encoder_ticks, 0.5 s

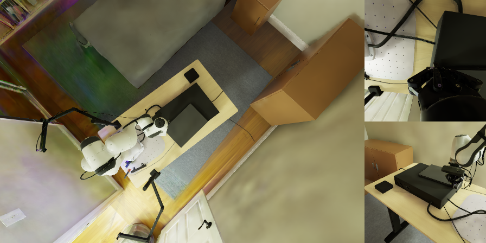R joints 139 -2 38 -151 3 149 78, 18 425 28, -1 -1 -100, -13 99 -1, 0. Camera 194 489 1452, -8 6 -99, 60 80 0
3629,2030,2486,329,2077,3743,2940,0

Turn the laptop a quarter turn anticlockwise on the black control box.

3607,2015,2444,335,2075,3733,2853,0
